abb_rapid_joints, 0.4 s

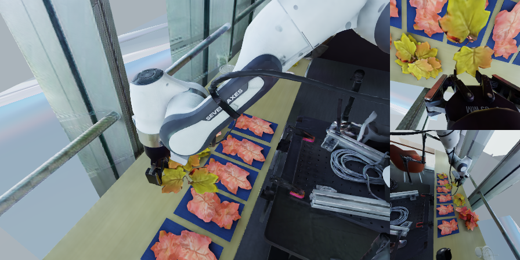R joints 26 51 0 -83 -1 136 10, 645 317 96, 0 2 -100, -28 96 2, 57. Camera 345 637 682, 37 -64 -68, -87 -50 0
MoveAbsJ [25.6,50.9,0.4,-82.8,-0.6,135.6,9.7], vmax, fine, tool0;
g_MoveTo 57.3;

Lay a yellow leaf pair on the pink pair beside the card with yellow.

MoveAbsJ [39.0,53.4,-7.5,-81.0,-1.1,133.3,39.7], vmax, fine, tool0;
g_MoveTo 36.8;
